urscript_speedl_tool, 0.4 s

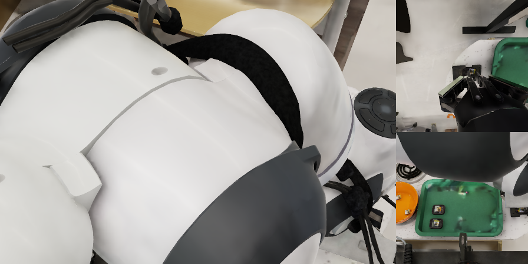R 198 923 334, 0 100 -2, -94 1 33, 18. Camera 954, 0 88 48, 100 0 0

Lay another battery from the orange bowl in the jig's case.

speedl(in_tool([-0.001, 0.000, 0.000, 0.00, 0.00, 0.00]), a=5)
rq_move(229)
